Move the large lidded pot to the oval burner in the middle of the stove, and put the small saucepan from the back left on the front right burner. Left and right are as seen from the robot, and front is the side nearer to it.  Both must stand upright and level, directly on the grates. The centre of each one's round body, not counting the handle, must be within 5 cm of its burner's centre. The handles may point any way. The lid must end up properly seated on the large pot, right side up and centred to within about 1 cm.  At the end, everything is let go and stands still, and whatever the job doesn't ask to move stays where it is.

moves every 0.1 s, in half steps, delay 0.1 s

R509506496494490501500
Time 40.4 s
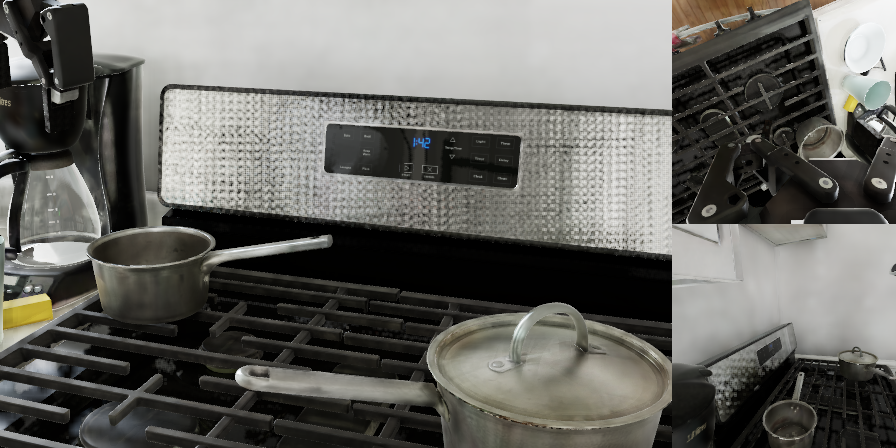C518 R441529413487596526425473561088e361453317

R519512492490478502500
R537522484479458505500
R558526475470442504500
R576530473462428506500
R587534475458422505500
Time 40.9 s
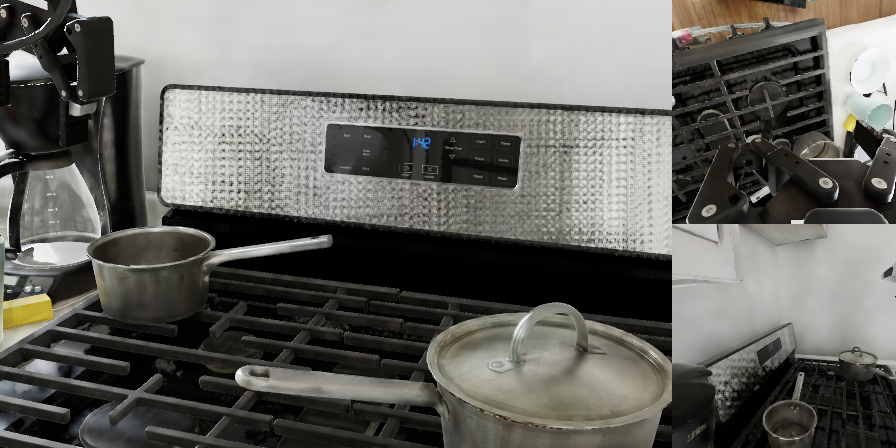C518 R445534409481597512413478544088e367452323

R591536478454418504500
R593536478453416500500
R593532478454416496500
R591528476455416491500
R588524473457416489500
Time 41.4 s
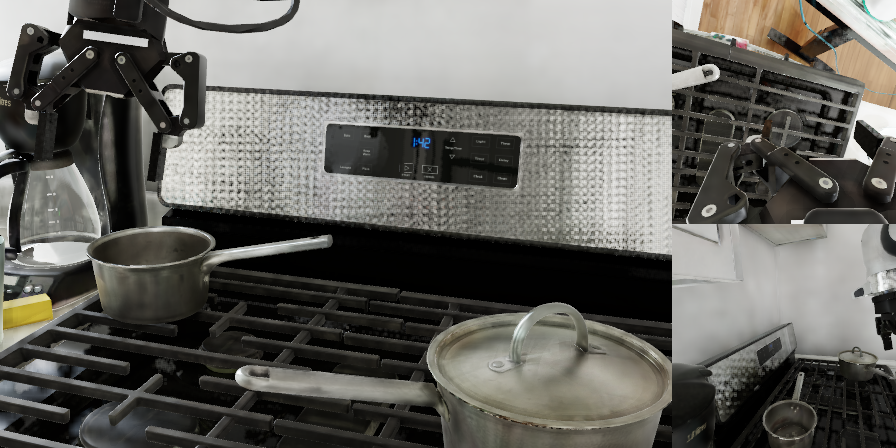C518 R459543404486596477401486500088e379451341

R584522473458416487500
R584522473461416482500
R585524477467416479500
R583528478472416473500
R576532475474414473500
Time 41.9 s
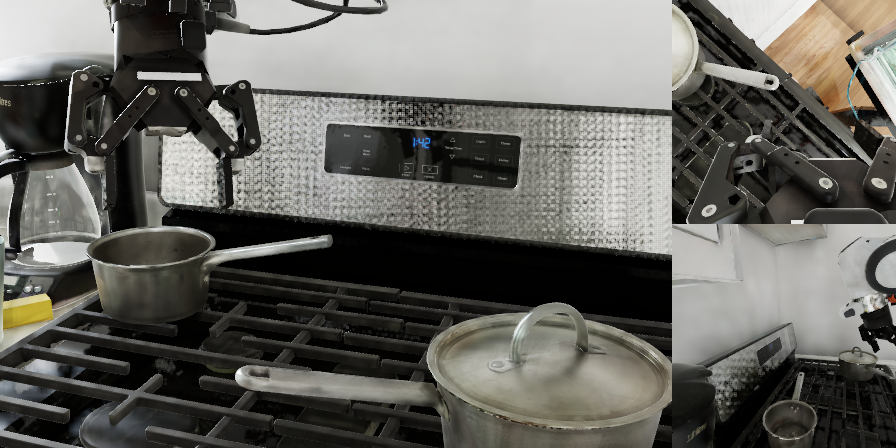C518 R473548399513588455410491457088e383452348

R570534472477414470500
R563532472481414469500
R559528469485414468469
R556526465489414470469
R550524465494418471472
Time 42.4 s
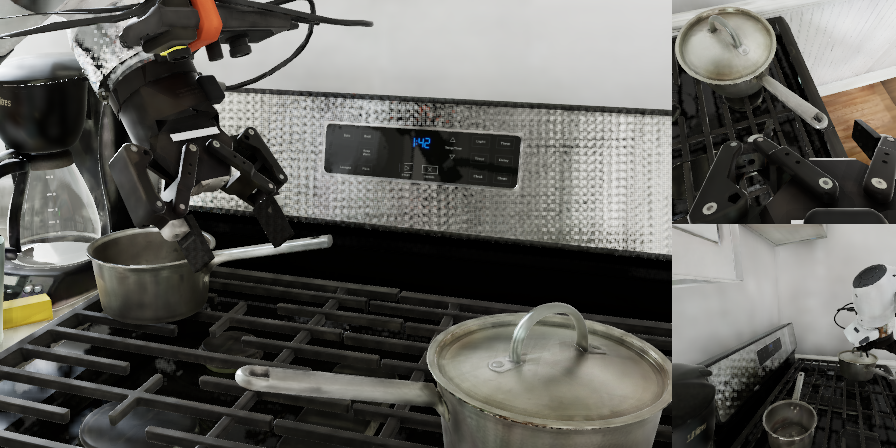C518 R490555396554574459443496418079e382452345

R544522466498424472483
R535518472501434475493
R528516478504442479500
R525512484504450481500
R526512488504454481500
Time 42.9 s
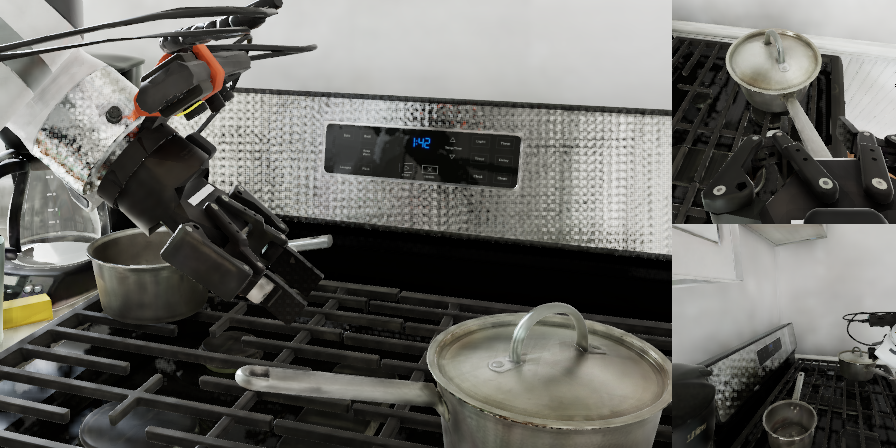C518 R500561391580559491489498401057e381451338

R527512490505460485500
R525516493503464487500
R524514497502472491500
R523510501503480495500
R519506504503488497500
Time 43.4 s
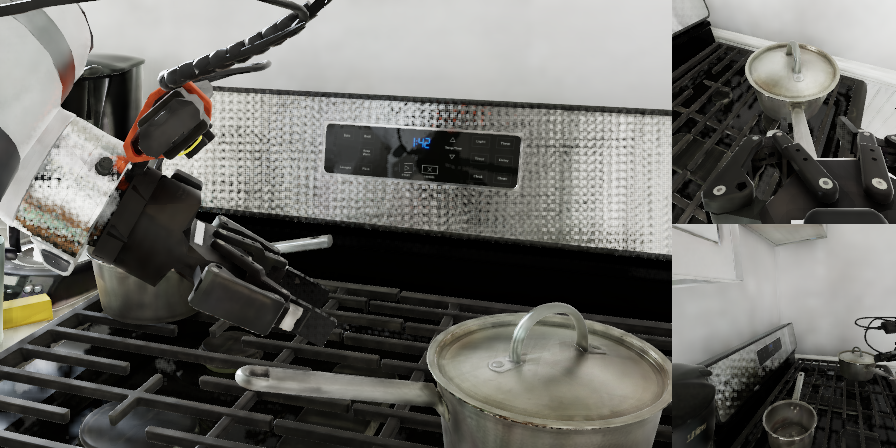C518 R503563388586550509512498401057e383452338

R515504505504492499500
R511502506
R509500504
R509498504
R509498504
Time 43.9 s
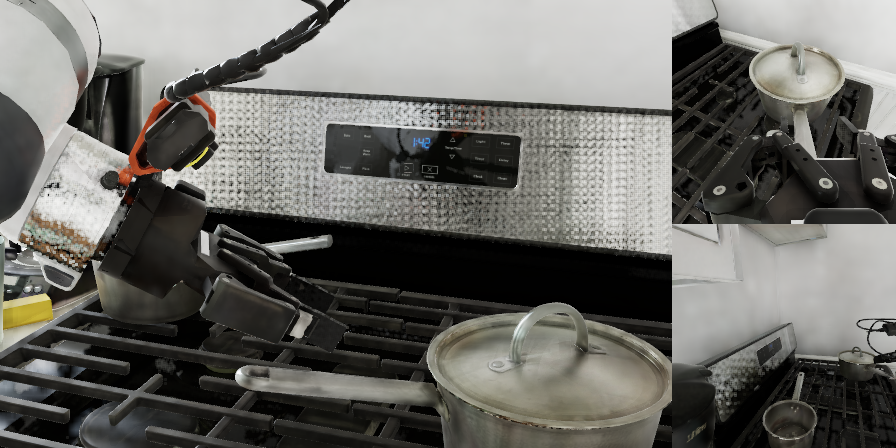C518 R504563389586549512514499401057e385452339

R509498502
R506500501
hold
hold
hold
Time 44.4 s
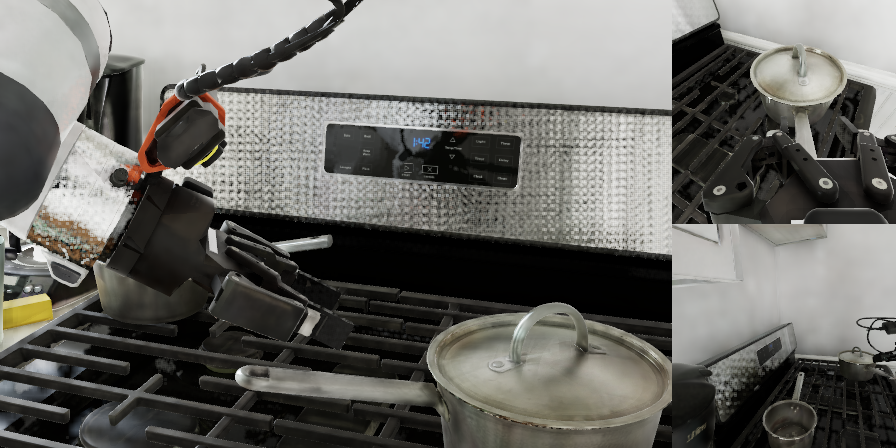C518 R506563389586550513515500401057e385452340

hold
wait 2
R515512503
R532526505
R555546508
R570562513
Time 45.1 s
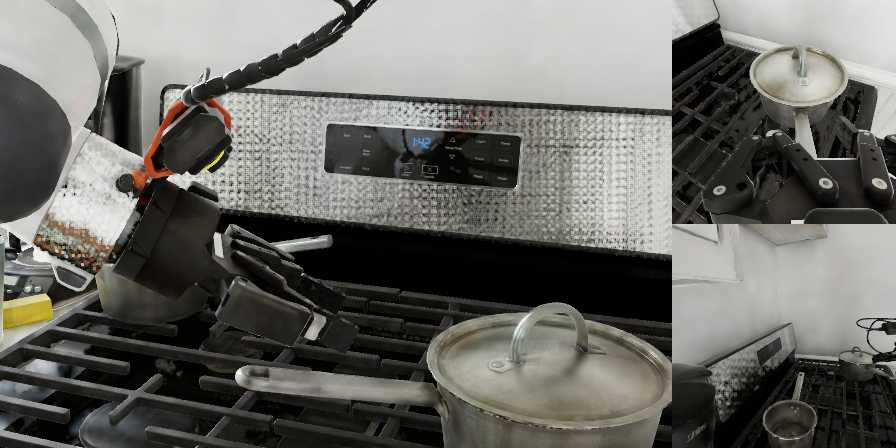C518 R508565389586549514515501401057e388453343

R575568516
R573568517
R559560516
R542552513
R529544510
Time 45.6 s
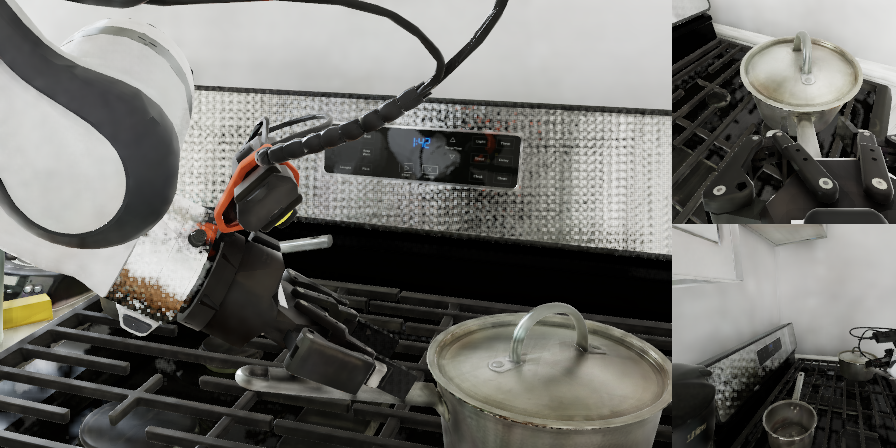C518 R519576390586550513515500401057e398458355

R522538507
R517524504
R513512501
R511502502e512502489
R509496502e509500484
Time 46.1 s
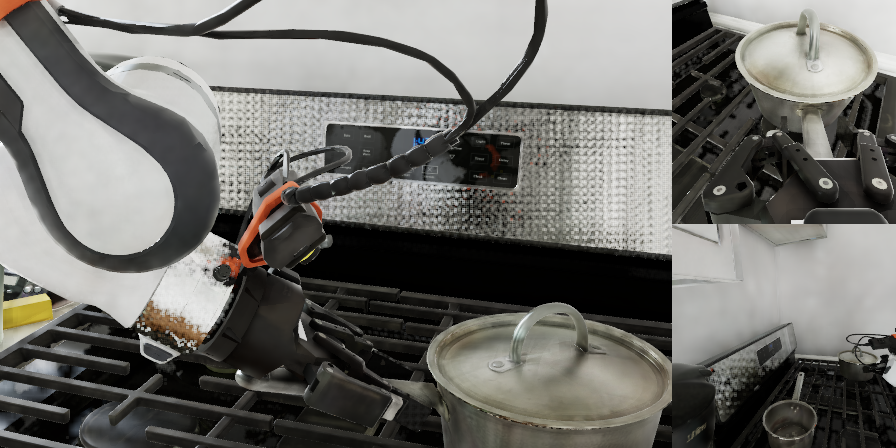C518 R520581391585552513515500401057e403461359

R508494500501500496460
R506492499499500496460
R502492500497498497460
R500492500497498497460
R498494500500500498467
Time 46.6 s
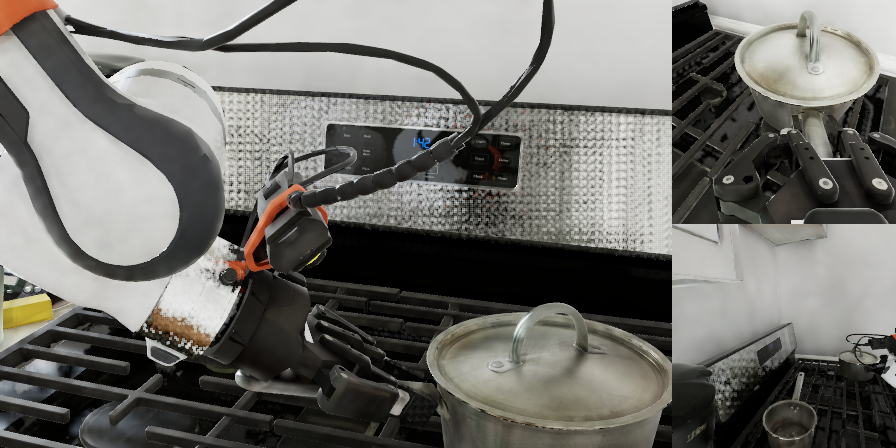C518 R522581391585550513515500401028e404461358

R495498497500500500477
R495498497500500500477
R495498497500500500477
R495498497
R495498497
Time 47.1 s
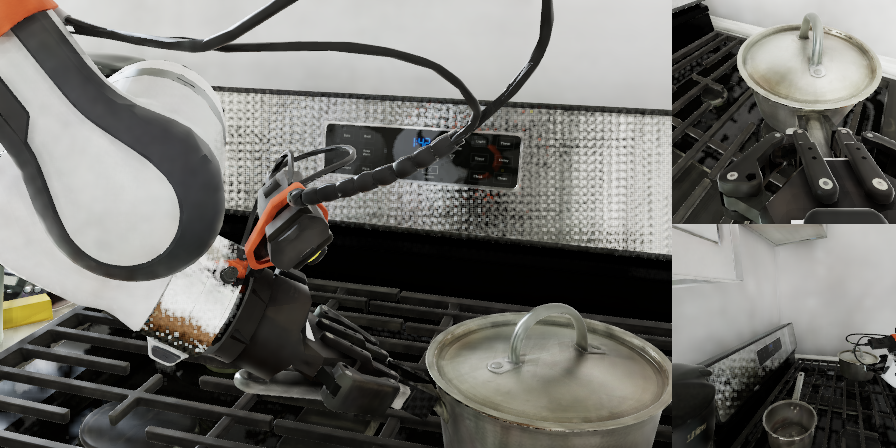C518 R522581392585550514516500401023e404461357

R495498497
R495498497
R495498497
R495498497
R498498498
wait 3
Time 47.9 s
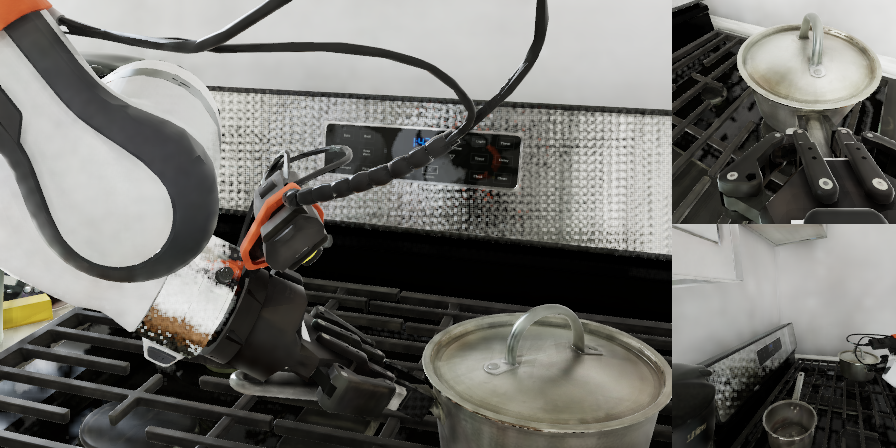C518 R521581391585550514516500401023e403461357

hold
R502476500
R502454500502500498490
R493432508501500496490
R487412517503500493490
R462420543505500493490
R437434569505496493490
R424442590504494491490
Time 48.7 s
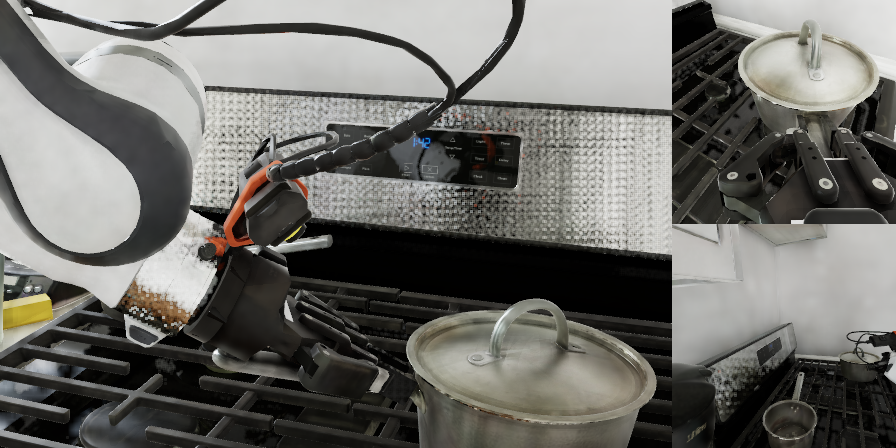C518 R515578393584553513516499401023e399458354

R418446604506492489490
R417450606505492487490
R418452602505494487490
R421452599505494487490
R421454597506494489490
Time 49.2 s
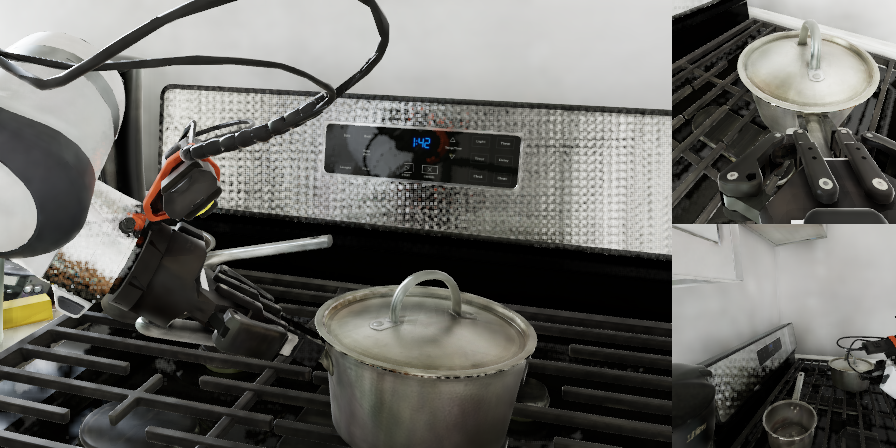C518 R496578410583552518522499402023e392455353

R419456598506494489490
R419460598504494489490
R433460586504496491490
R447460575504496491490
R474460551504498491490
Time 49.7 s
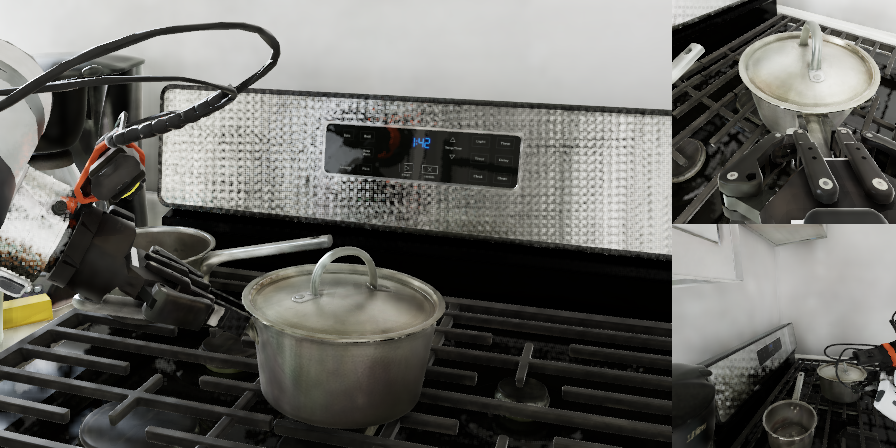C518 R479578425583552522526499403023e387454353

R495460532504500491490
R506462527504500491490
R510460527504500491490
R510460528506500490490
R510460528506500490490
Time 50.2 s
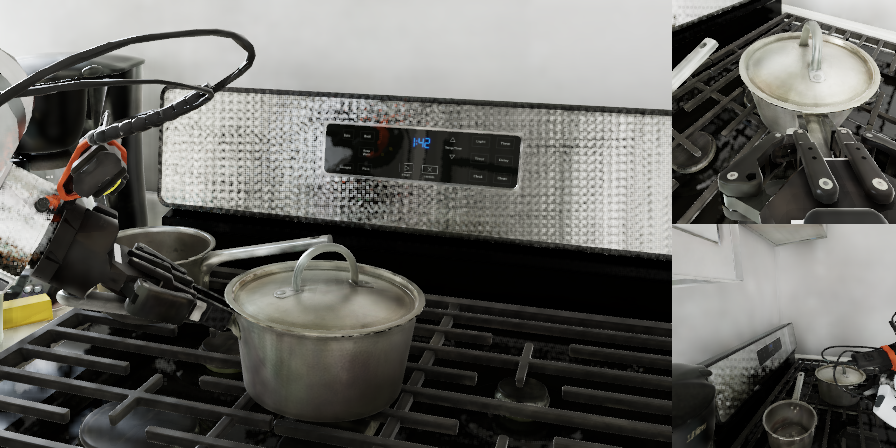C518 R477578426583552521526499403023e385454353

R510460527504498491490
R513462522505500493490
R516466515505500493490
R517476504
R512490497
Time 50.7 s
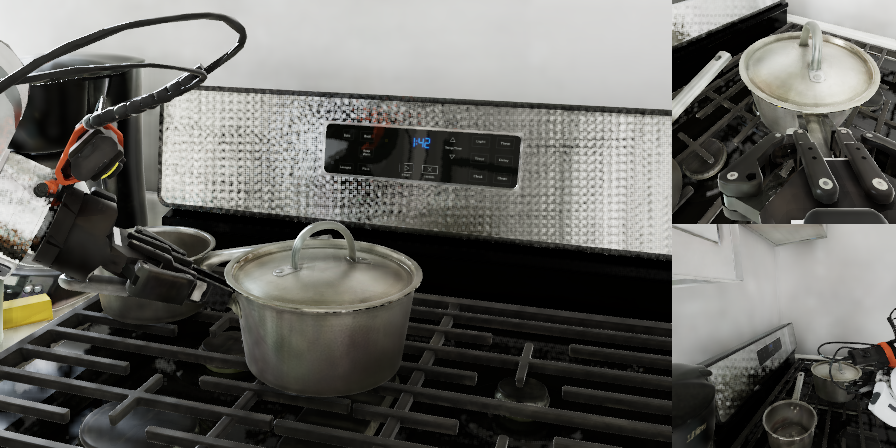C518 R478573430585548523526500404023e385453353

R505500495
R503506493
R499508496
R498508498
R498508498
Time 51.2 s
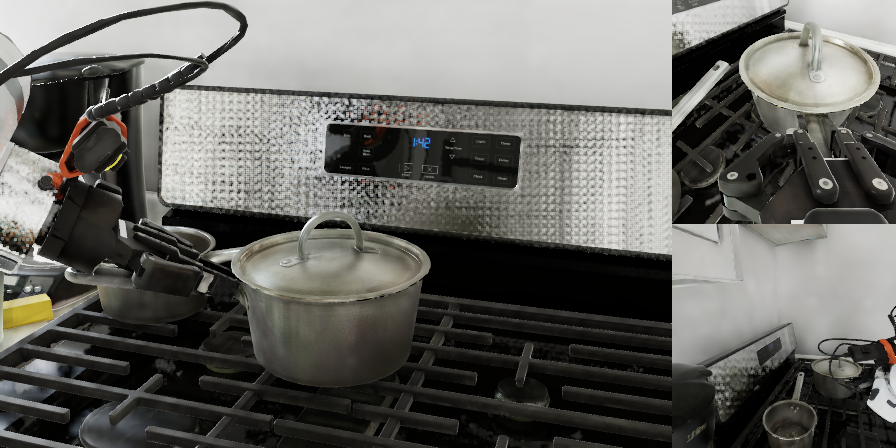C518 R479572429585547523526500403023e384453352

R498508500
R498506500
R498506500
R500504502
R500504502
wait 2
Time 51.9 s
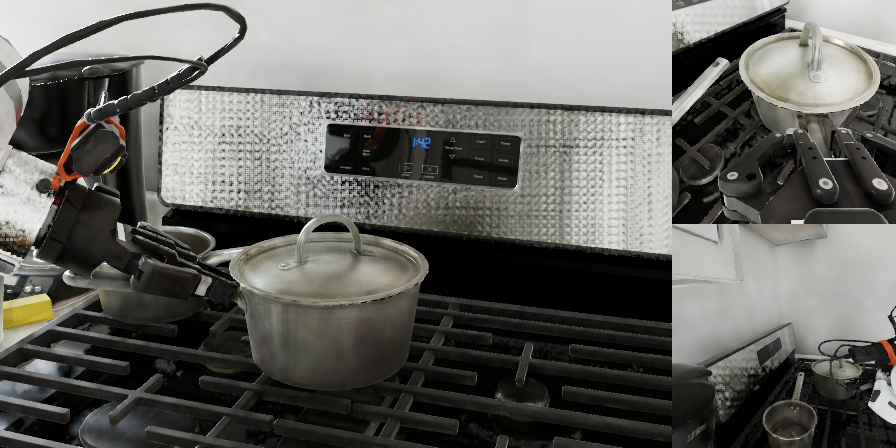C518 R479573429585547523526499404023e385453353

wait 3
R503512505
R506526509
R506534511
R508536510
R508532510
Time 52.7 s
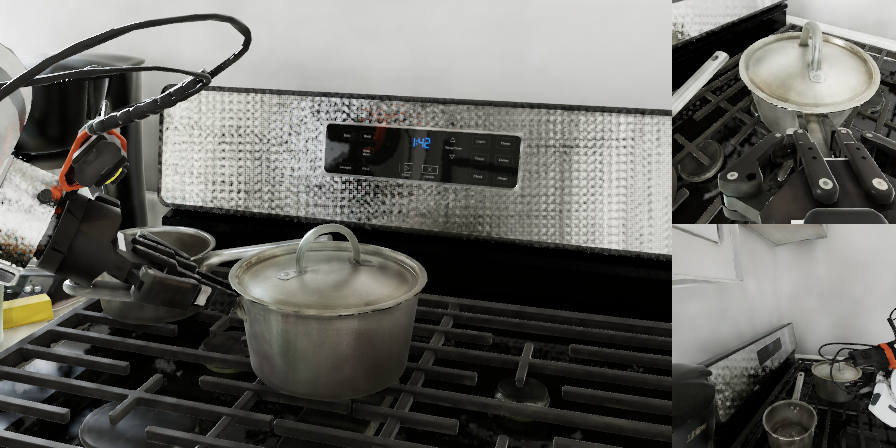C518 R478577429584548523527500404023e386454355

R508526510
R508516508
R506510507
R503508505
R501508504
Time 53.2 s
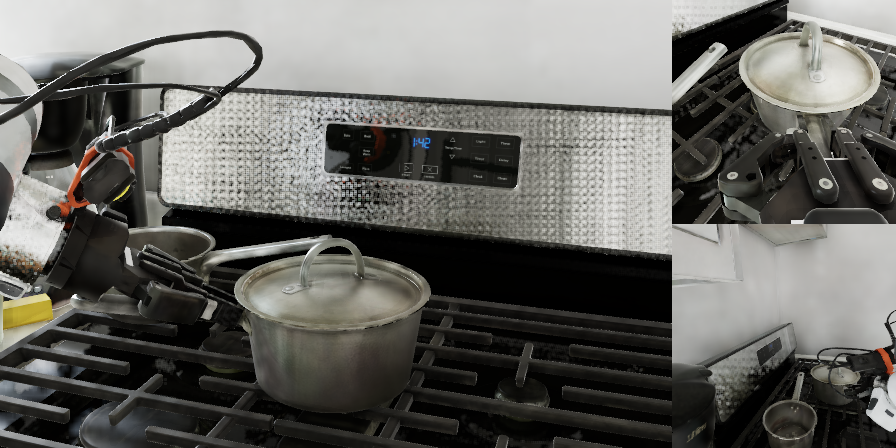C518 R480579430584548524527500404023e388455358

R501508504500502498534
R499508504500502498534
R498508502500502500534
R493516497498500502525
R490524490497500507515
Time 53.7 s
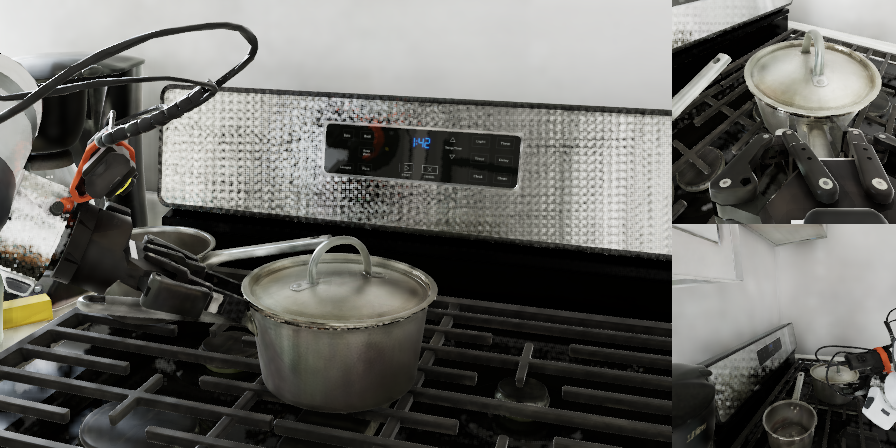C518 R481577432586545524527500404046e388455358

R487528487495500507506
R487530487495500507500
R487528487497500507500
R488522490497500507500
R492512493
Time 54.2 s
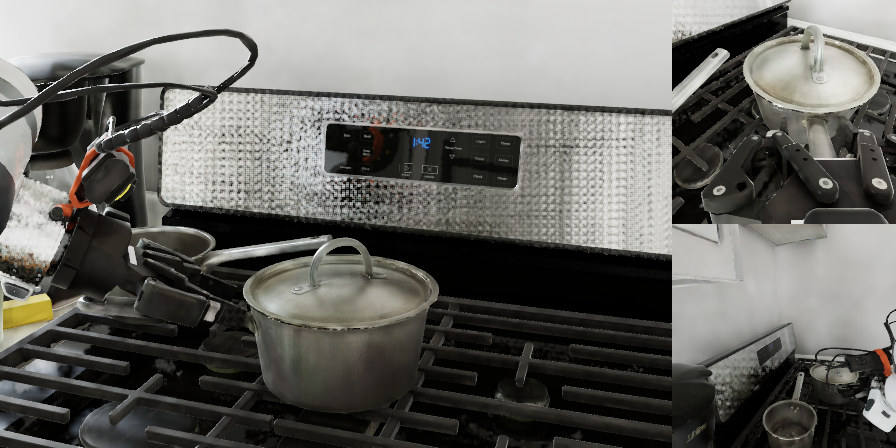C518 R480579431586546523527499404057e388456359

R495506495
R495506497
R497504497
hold
hold
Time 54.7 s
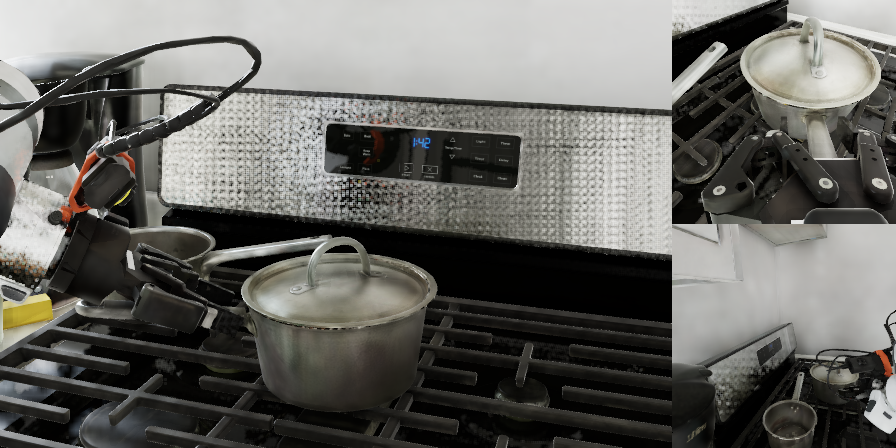C518 R480580430585547523527500404057e388455358

hold
R485484495
R472466492
R446434485
R424404480
R410386499499498513500
R406376520499494525500
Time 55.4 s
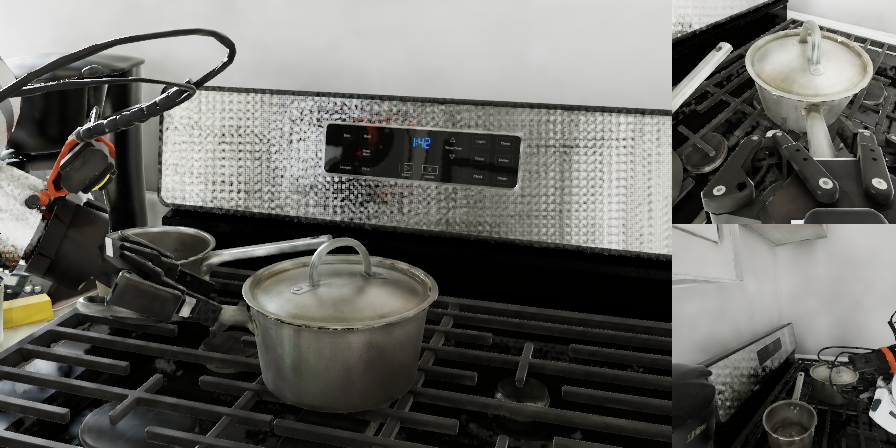C518 R471574430583551522526500403057e383453352

R432402554498490539500
R460436578498488548500
R486472585498488546500
R509496588495488544500
R517510580494488538500
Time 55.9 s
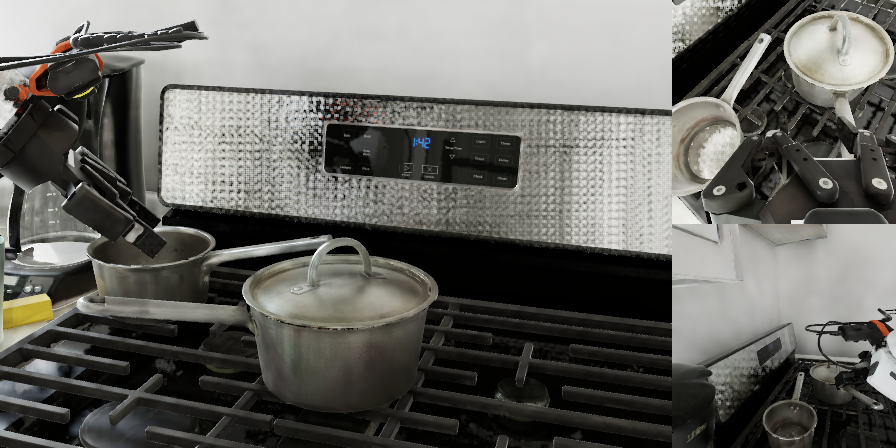C518 R460563441563573527530509405057e378451343

R521518575493486534500
R517518570494486530500
R514516563493484526500
R512512557495484526487
R512510553495482526487
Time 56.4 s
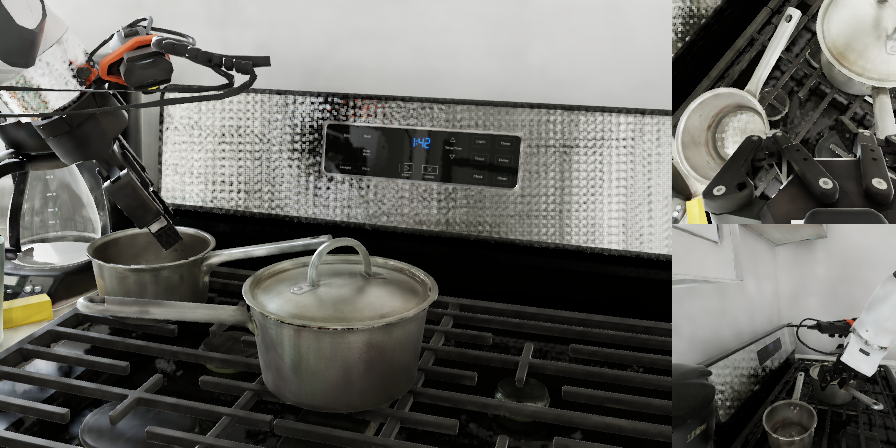C518 R461566451545585528533514407056e382452350

R511508551493480526489
R508508547492476528500
R502510545489472533500
R498508546488468537500
R496506540489468533500
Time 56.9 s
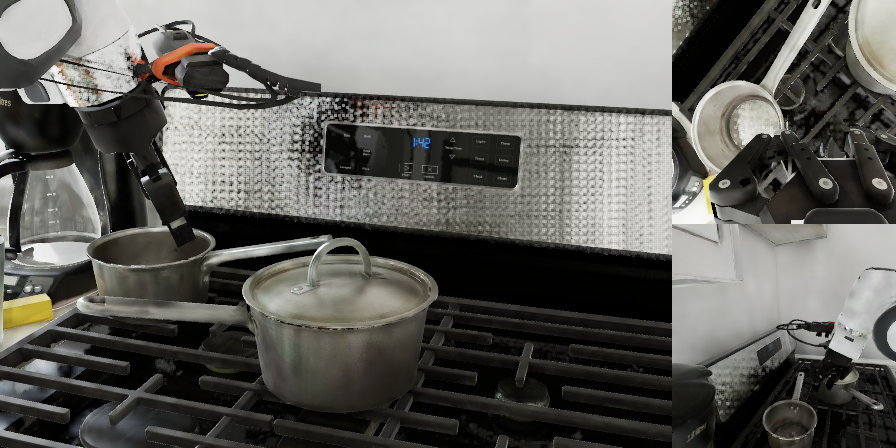C518 R462567457525592530540518410044e384454356

R499504533491472526500
R499504525494476522500
R498504519494480520500
R497502515494478522500
R499498513494476522500
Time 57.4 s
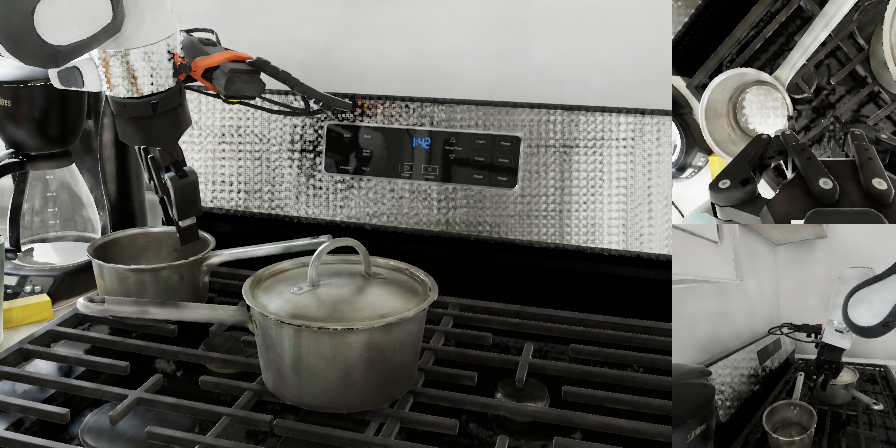C518 R461569460508596528549521415044e391457358

R501496514494470528500e620536457
R501494516493464534500e648554447
R505490521496464536500e656566447
R512484526500466537500
R514482528504478528500
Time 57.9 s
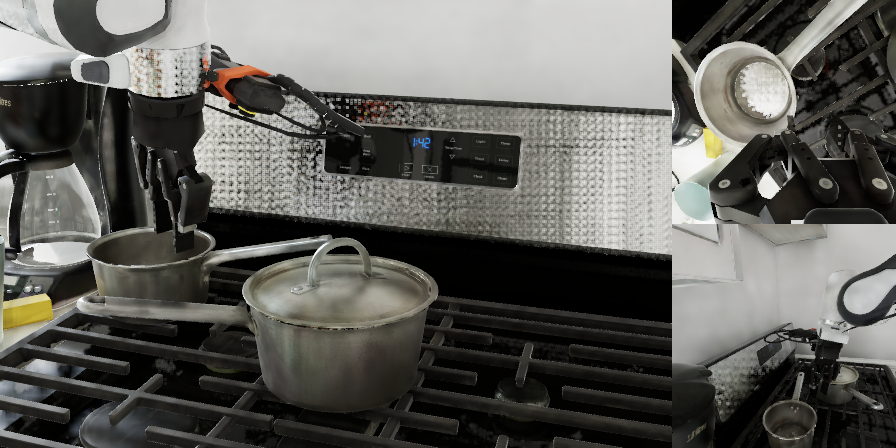C518 R460570460490597521560523423044e405461353

R507486525504486520500
R500486518503490512500
R494484510502490508500
R493482506499492504500
R496482501498492502500
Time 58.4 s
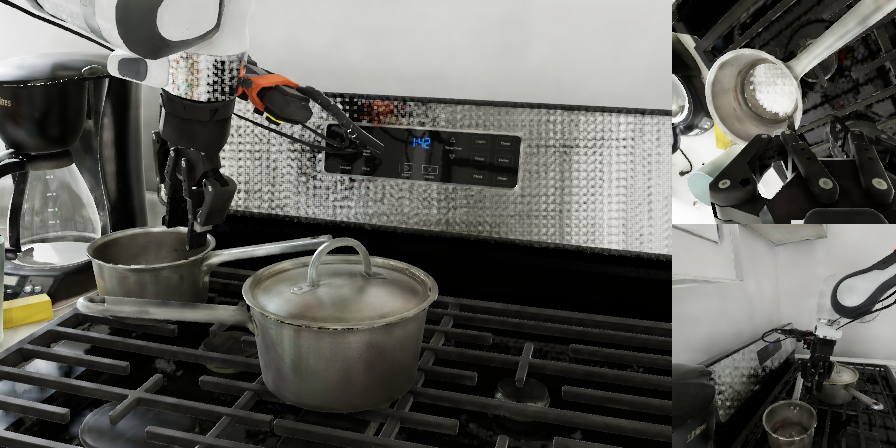C518 R461570463483596523560529426044e416467350

R500486498498494502500
R502492498
hold
hold
R498504500
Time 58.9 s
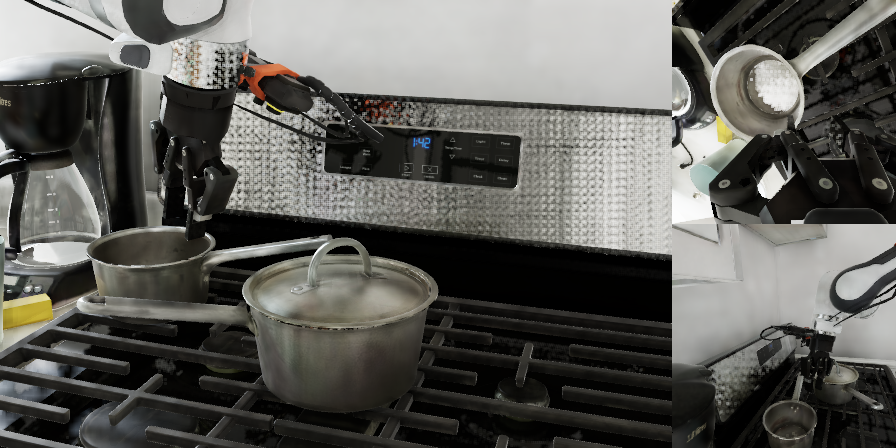C518 R462568463481596522562529427044e417467350

R496502501
hold
hold
hold
hold
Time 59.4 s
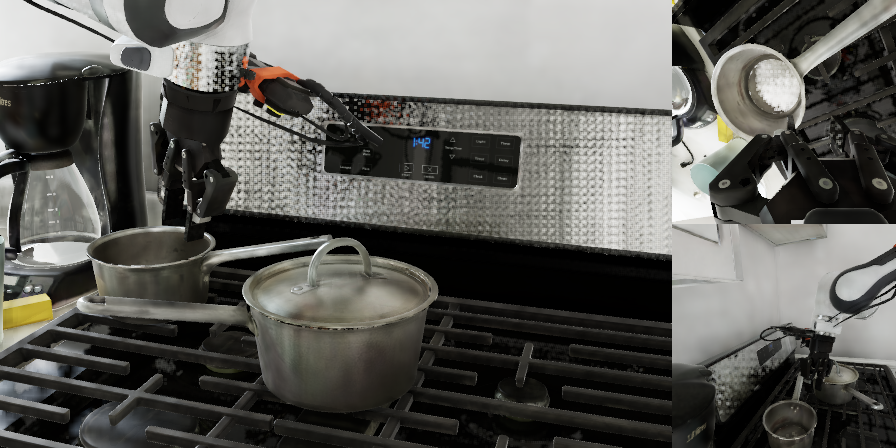C518 R461568463480596522562530428044e418468350

hold
R499520506
R497542513
R493568524
R489590535e562556511
R488590537e567562508
R488582537
R487568534507504503500
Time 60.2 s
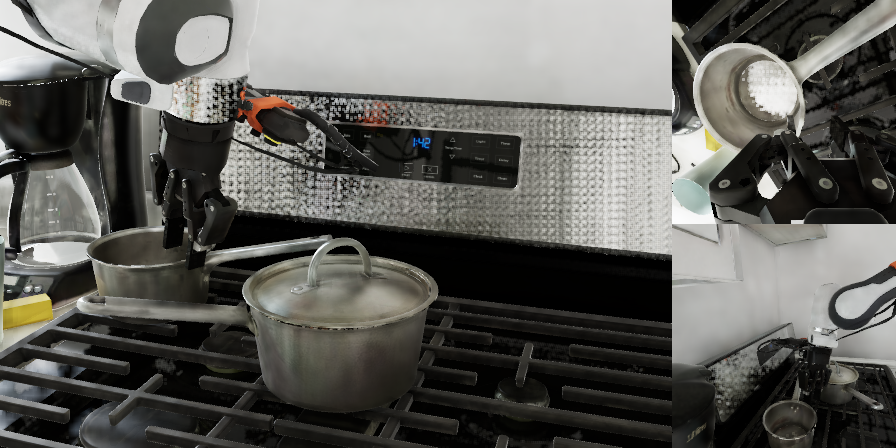C518 R460580465481596519564527428044e424473351

R488554531505504503500
R491536526504504501500e536540498
R494522522e531534493
R496510519504506499500
R498504517504506501500
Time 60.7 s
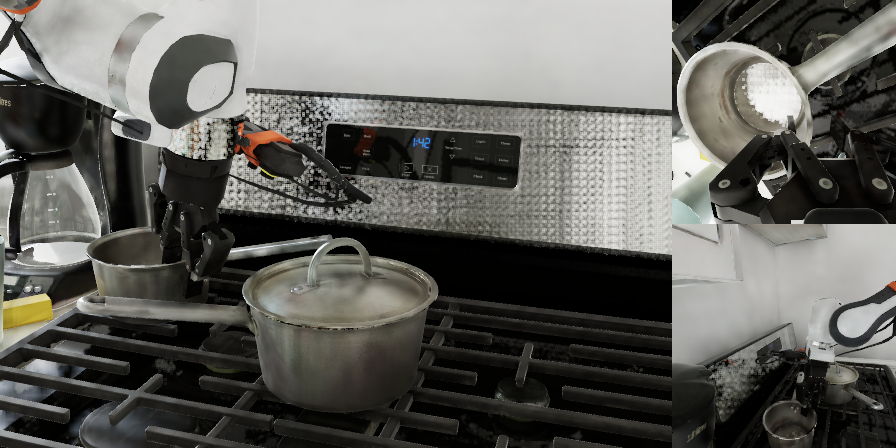C518 R458587467481596520564528428044e430480351

R501502512504506501460
R501502512502504502460e523526485
R498502511502504500460e525528484
R497502507502502502470
R497504503501500504480
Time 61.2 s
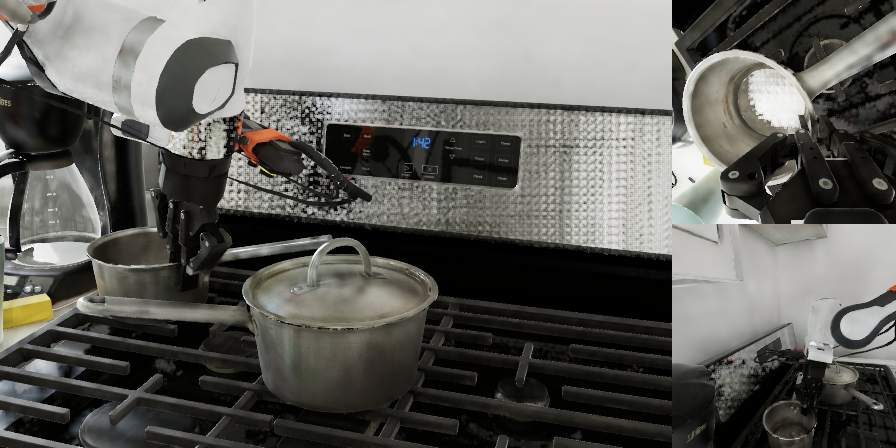C518 R459586469482596523562529427009e433482349

R499504496498500502491
R499504496498500500491
R499504496498500498491
R499504496
R499504496
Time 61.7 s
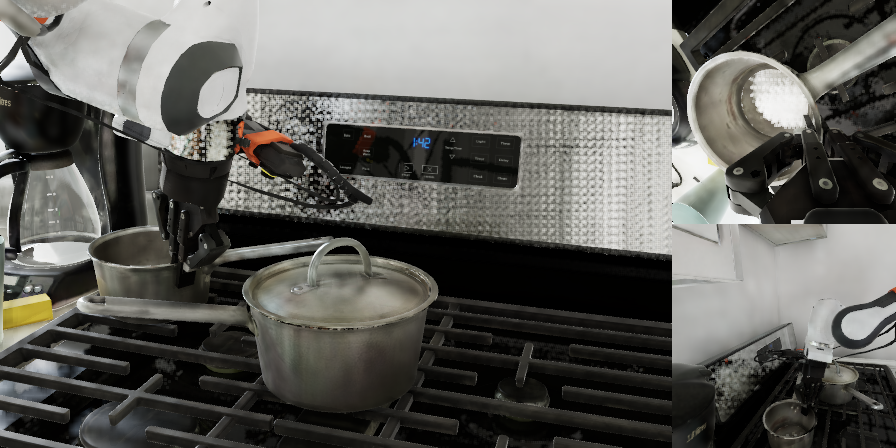C518 R459586469481595523562530427009e434484348

R499504496
R499504496
R499504496
R499504496
R499504496
R499504496
R499504496
R501490494
R505474493
R507458492
R510440492e496490480
R513428493e495490477
R515418501
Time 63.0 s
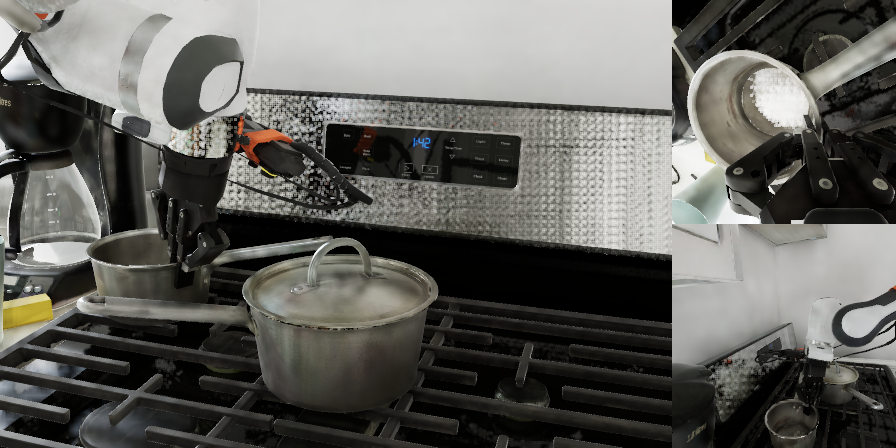C518 R459585467480596520562528427009e434484347

R511426514506500501491
R508440519508500500491
R505452521508500500491
R503458522508500500491
R501458522508500500491
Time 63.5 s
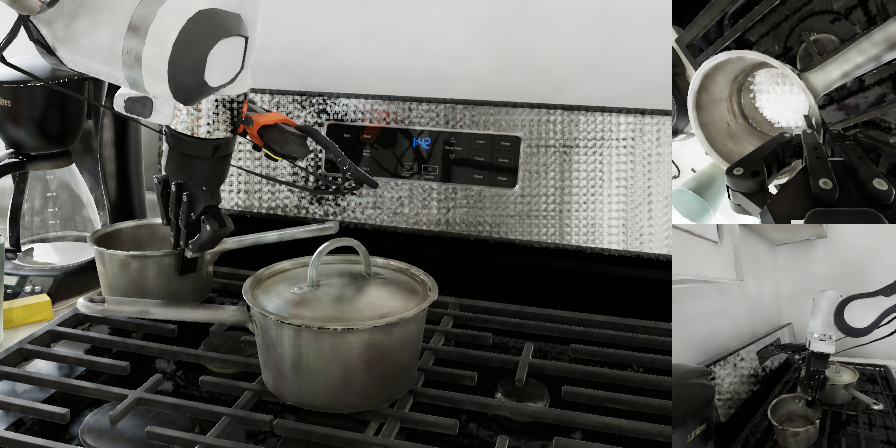C518 R460581465481596519562527426009e434483345

R501458522508500500491
R502462518508500500491
R501472512
R501486504
R498496500
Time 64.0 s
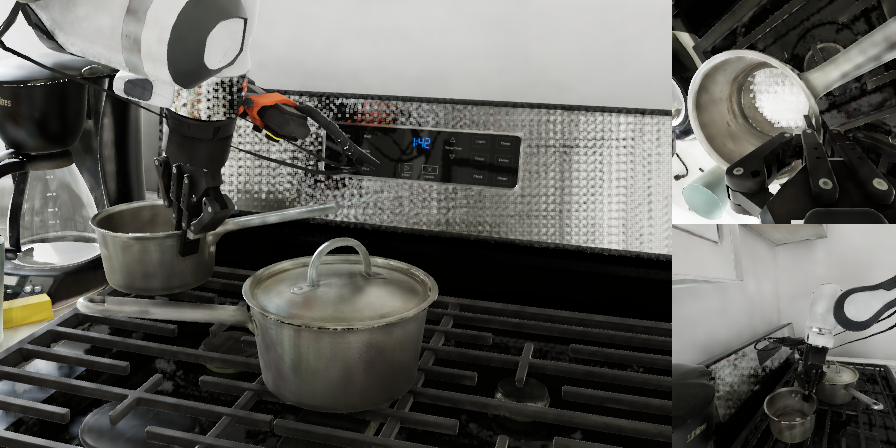C518 R461576468482596522562529427009e434483344

hold
R496502499
hold
hold
hold
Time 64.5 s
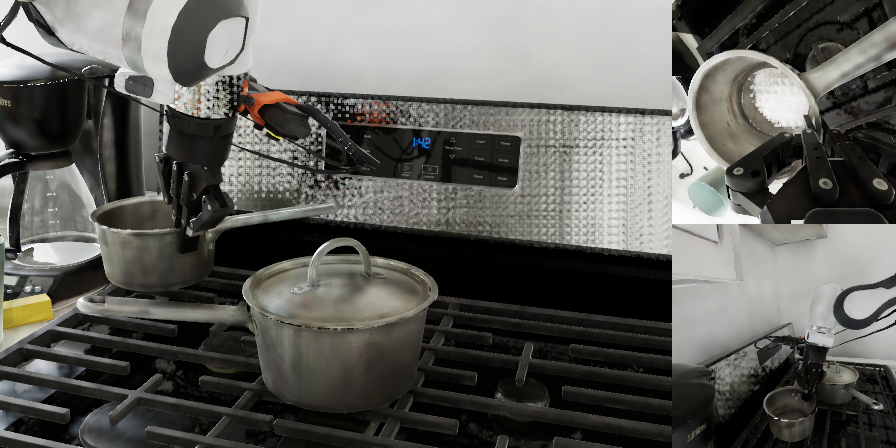C518 R460575468480595523561530427009e434483344

hold
hold
R512486487498504498491
R521470475498510498491
R541440454498520498491
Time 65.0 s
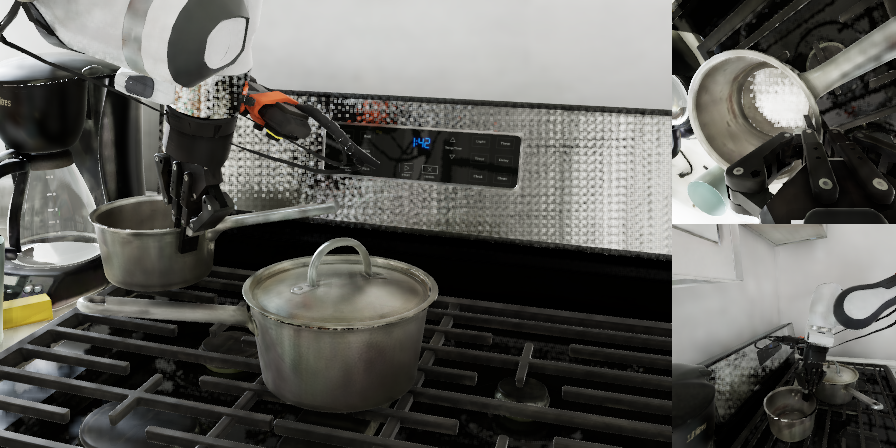C518 R460575468480595523561530427009e433482343

R557410434498530498491e467456442
R570386417497538497491e454446432
R574376408497542497491
R575382402495546497491
R576390399495548497491
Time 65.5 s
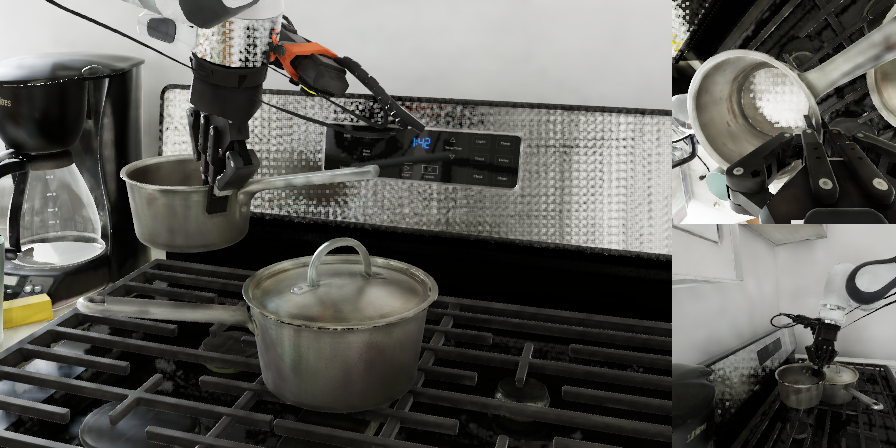C518 R474556455484595528546532417009e428476333

R583412392493554497491
R592428386493558497491
R600452378493562497491
R606470375496564499491
R607484372496564499491
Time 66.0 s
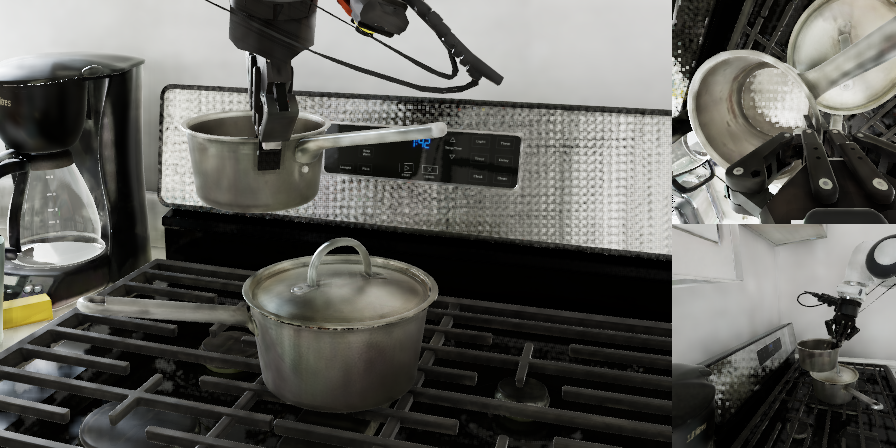C518 R491544434494595530516531406009e419469323

R610492376498566498491e457472483
R613494379499566496491e461474490
R617494380499568494491
R619492378497568495491
R621488377497568495491
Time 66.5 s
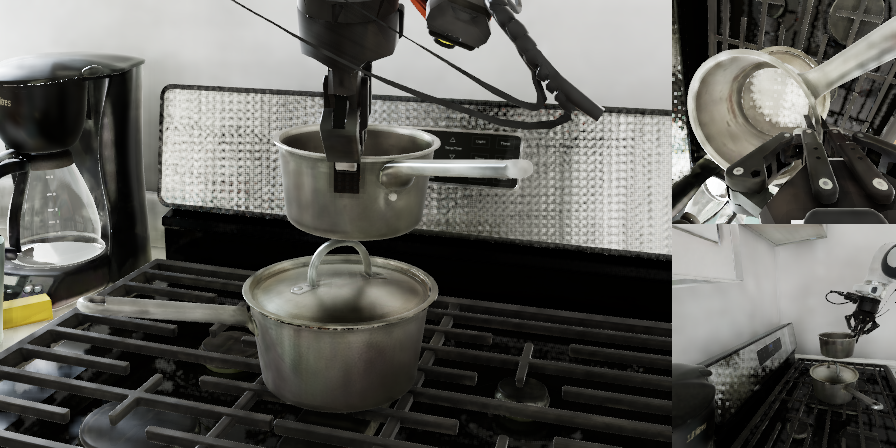C518 R508544413502595530484530406009e415467319

R621498381497566495491
R620508384499564494491
R600538406499552494491
R583564431499542494491
R557590463497528495491
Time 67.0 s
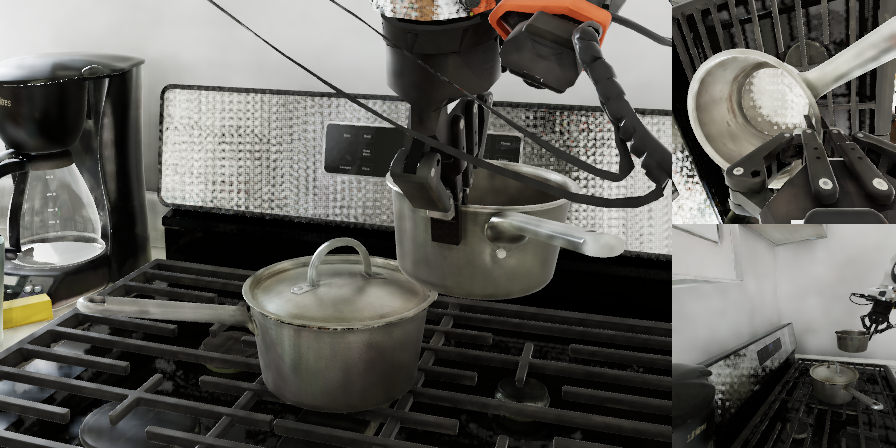C518 R528550389513596527450529418009e415468317

R540608487497518495491e540530504
R526624505499512494491e546536502
R518630508499508494491
R516624509499506494491
R518618506501504494491
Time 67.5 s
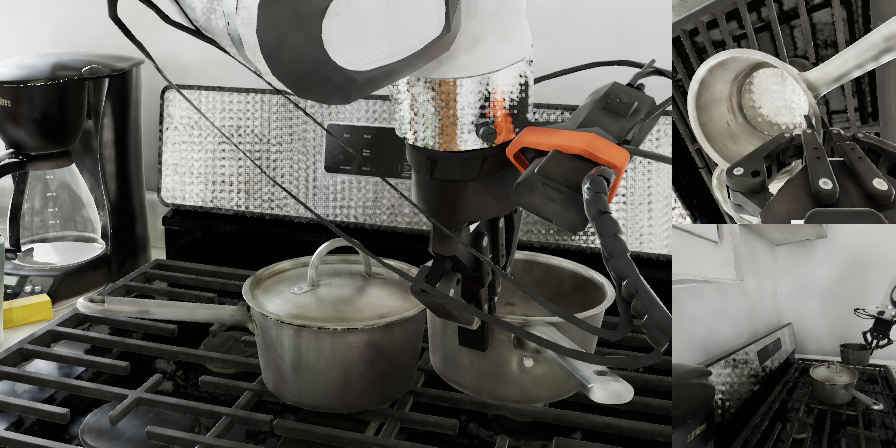C518 R530571387514596524445528421009e421472317

R518592506501504494491
R518570508501504494491
R516548509499504494491
R516536509499504494491
R516522509499504494491
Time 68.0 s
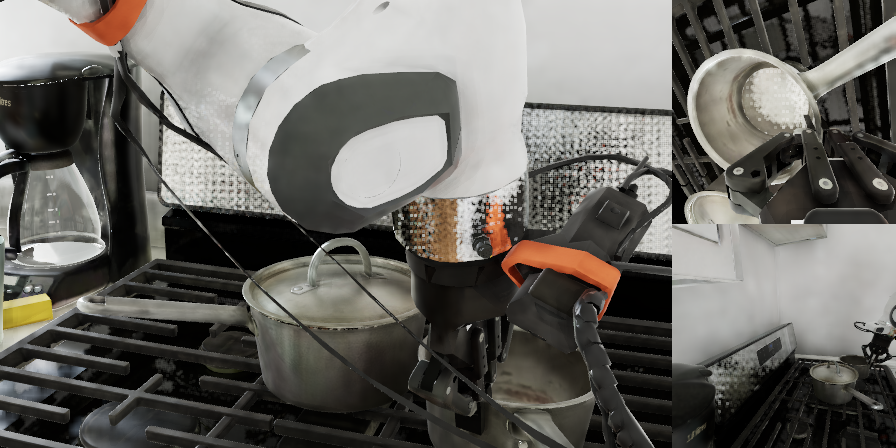C518 R531585387514596525444529422009e426477316

R516514509498502492491
R516508509498502492491
R516506509498502492491
R514508507499502494491
R514508507499504494491
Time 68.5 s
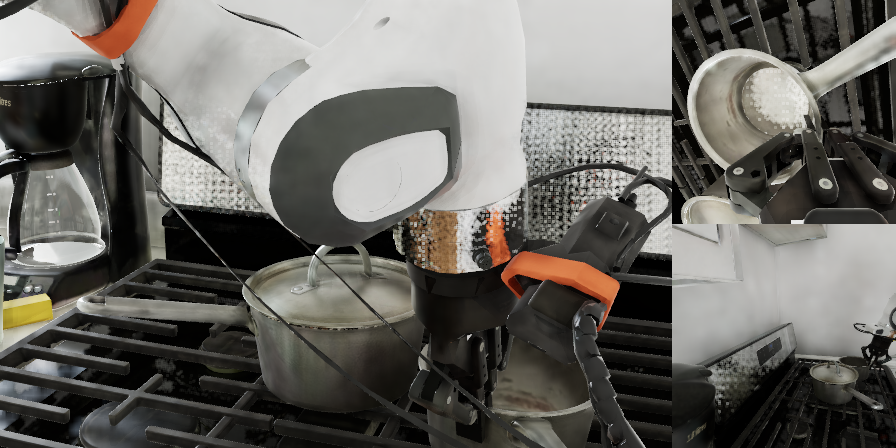C518 R531585387515596525445529422009e427478316

R512508508
R510506506
R505502503
R504500499
R503498497
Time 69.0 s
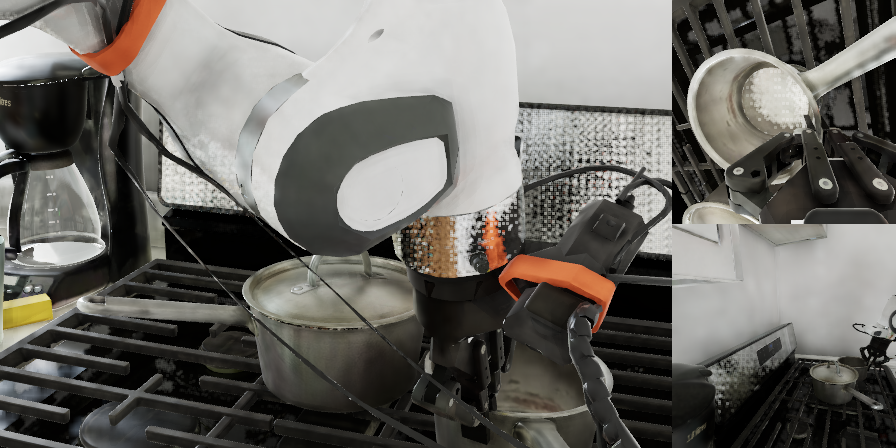C518 R532587388517595525444530423009e428479317

R503498497
hold
hold
hold
hold
